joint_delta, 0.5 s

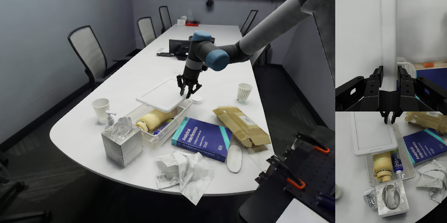R joints -194 -50 95 -143 -84 59, 703 -12 151, 16 6 -98, -94 -28 -18, 26. Camera 143 571 602, 63 -53 -57, -63 -78 2

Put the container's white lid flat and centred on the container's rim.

R561434639414495557475
